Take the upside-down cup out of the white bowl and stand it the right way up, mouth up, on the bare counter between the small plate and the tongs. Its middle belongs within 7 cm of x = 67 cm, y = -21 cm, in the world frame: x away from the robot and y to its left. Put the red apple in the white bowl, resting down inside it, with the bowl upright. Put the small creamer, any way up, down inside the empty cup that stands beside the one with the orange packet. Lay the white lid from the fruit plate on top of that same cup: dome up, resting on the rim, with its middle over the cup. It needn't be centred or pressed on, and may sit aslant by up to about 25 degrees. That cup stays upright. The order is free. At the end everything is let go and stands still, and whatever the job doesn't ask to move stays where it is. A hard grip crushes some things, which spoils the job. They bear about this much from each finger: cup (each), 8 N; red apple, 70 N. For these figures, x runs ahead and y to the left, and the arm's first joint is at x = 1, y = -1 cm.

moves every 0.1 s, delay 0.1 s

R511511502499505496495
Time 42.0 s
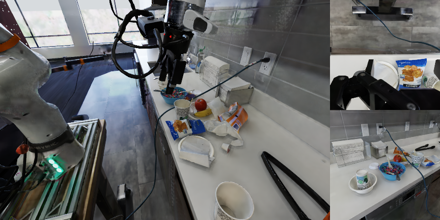C534 R498551355474597499477494597088e402451341

R521521504497511492495
R524525504497513492500
R527530505496515491495
R530532505495516490495
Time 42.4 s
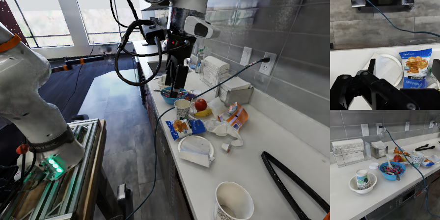C534 R503556355480598500485497599083e404451341

R528528505495515490500
R529530504494515490500
R531531504494517489500
R528527502495515490500
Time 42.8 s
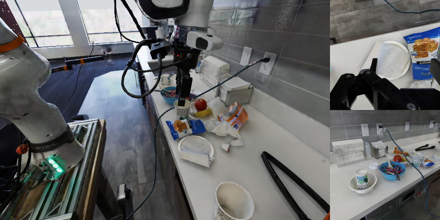C534 R512565357490600498500502600078e409451343

R529529502495516490491
R531531502495517489491
R528527502495515490493
R529530503495515490500
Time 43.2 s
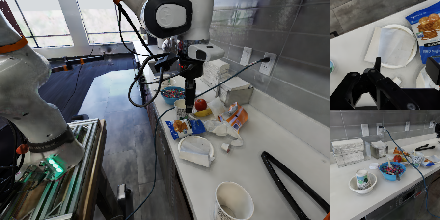C534 R520574358501600494516505599069e416452344

R532531503495516489495
R529528503496515490495
R531530504496516489492
R534531505496517489500
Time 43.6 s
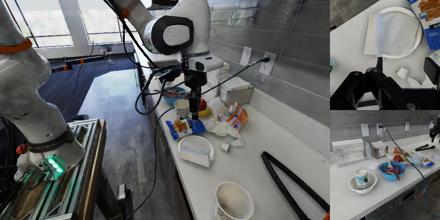C534 R528582359510599489531508595064e424455347

R532527505496515490500
R535529507496515489500
R538530506495516488500
R535527505496515489500
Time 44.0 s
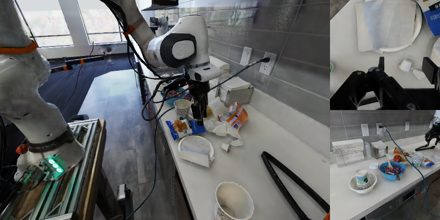C534 R536591360518597483546507589059e433458349

R537529505496515489491
R537529504496515489491
R536527504496515490493
R529520503497510492500
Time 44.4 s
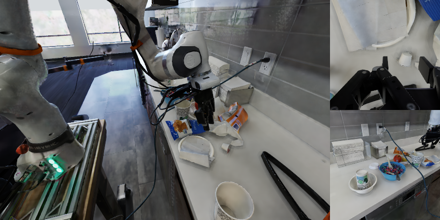C534 R544599362525594476559505580050e441464354

R526516503497509493495
R524513502497508493495
R522511501497507493500
R520510501498506494500
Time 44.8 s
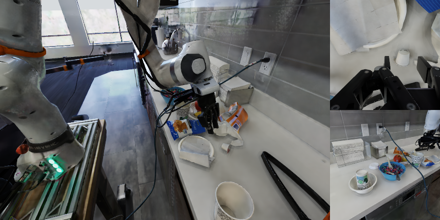C534 R549604362527592471567504574045e447469359

R518509501498505495500
R517508501498505495500
R516507501498504495500
R515507501498504495500
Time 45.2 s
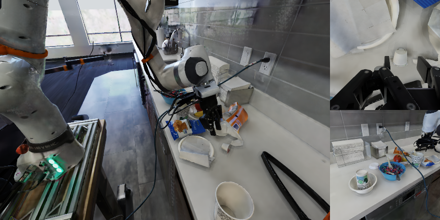C534 R552607363529590468571502571045e450472362

R515507501498504496500
R513505500499503496500
R511502500499502497500
R509500499
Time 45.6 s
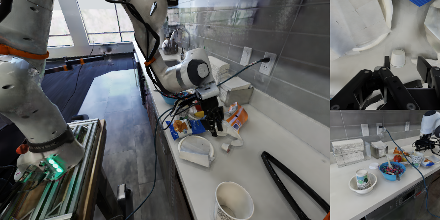C534 R554609363530589466573501568045e452474364

R507499499
R506499499
R506499500
R505500500
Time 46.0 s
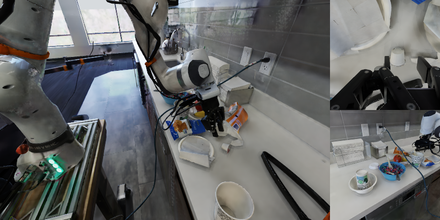C534 R555609363531589466574501568045e452474364

R504500501
R502501500
hold
hold
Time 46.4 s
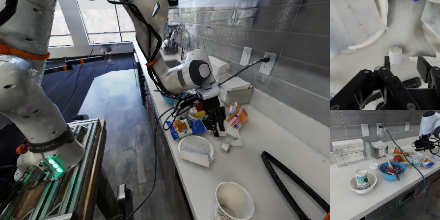C534 R556609363532588465574500568045e452475365

hold
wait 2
R503509495500497500500
R506518490500495500500
R506519489500495501500
